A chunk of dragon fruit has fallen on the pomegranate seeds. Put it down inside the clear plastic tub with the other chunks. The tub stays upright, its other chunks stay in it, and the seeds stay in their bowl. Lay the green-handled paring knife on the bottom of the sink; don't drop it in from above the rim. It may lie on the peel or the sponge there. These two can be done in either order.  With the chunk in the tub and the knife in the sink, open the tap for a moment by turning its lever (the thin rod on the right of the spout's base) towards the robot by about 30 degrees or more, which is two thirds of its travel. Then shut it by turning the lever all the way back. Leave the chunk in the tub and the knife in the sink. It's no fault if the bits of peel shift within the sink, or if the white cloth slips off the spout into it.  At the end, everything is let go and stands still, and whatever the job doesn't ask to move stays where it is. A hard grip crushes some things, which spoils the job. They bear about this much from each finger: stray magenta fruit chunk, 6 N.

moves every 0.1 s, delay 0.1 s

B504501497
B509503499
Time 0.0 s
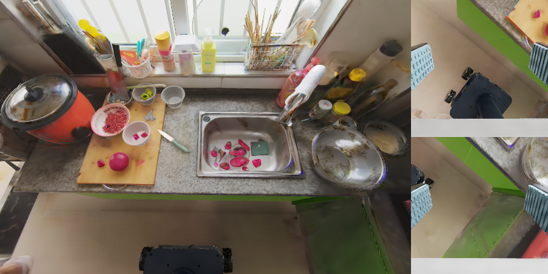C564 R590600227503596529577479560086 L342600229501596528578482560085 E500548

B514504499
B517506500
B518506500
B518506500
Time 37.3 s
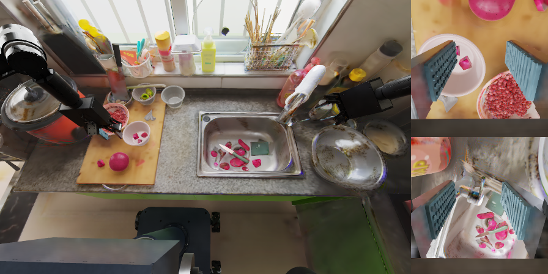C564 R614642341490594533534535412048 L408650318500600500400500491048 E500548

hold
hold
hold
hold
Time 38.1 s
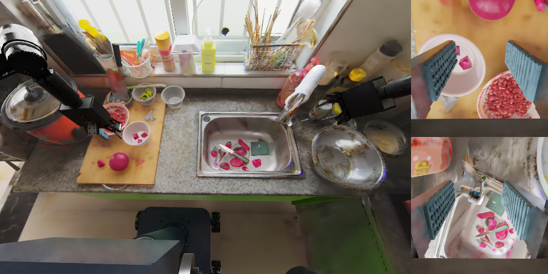C564 R614641341490594533534535412048 L408650318500600500400500491048 E500548

hold
hold
hold
hold
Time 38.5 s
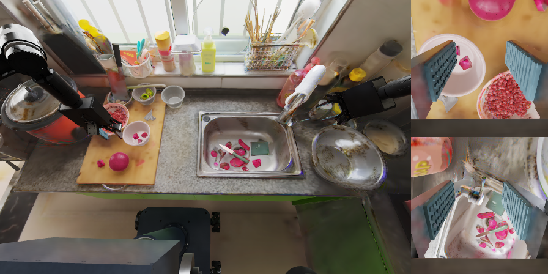C564 R614641341490594533534535412048 L408650318500600500400500491048 E500548

done
